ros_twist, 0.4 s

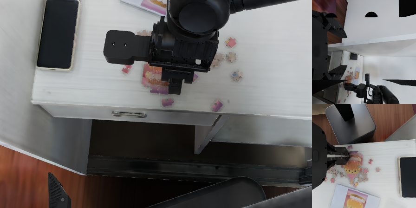R 371 -79 15, 0 0 -100, 92 -40 0, 5. L 267 234 157, 95 -15 -26, -16 -99 -2, 108. Camera 149 33 797, 24 -7 -97, -30 -95 0

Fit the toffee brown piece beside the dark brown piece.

right_twist: {linear: {x: 0.025, y: 0.008, z: 0.025}, angular: {x: -0.01, y: 0.01, z: 0.02}}
right_gripper: {position: 0.027}
left_twist: {linear: {x: 0.000, y: 0.000, z: 0.000}, angular: {x: 0.00, y: 0.00, z: 0.00}}
left_gripper: {position: 0.108}
